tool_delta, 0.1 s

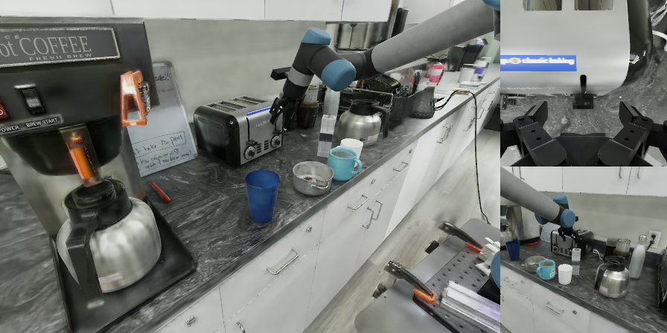R 109 280 850, -28 92 29, 73 0 69, 85. Camera 425, -1 49 87, 100 2 0

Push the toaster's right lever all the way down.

R501499497500500500501
